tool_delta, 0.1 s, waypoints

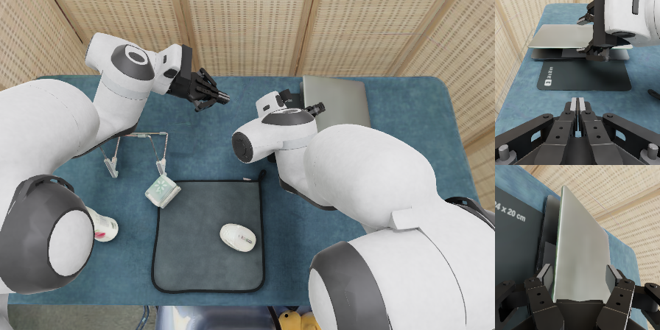R 195 765 463, 60 53 59, 66 -75 0, 61. L -57 710 471, 82 58 2, 2 0 -100, 1. Camera 845, 2 93 36, 100 -2 0

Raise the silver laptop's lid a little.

R496535494497497499500 L500500500500501500499
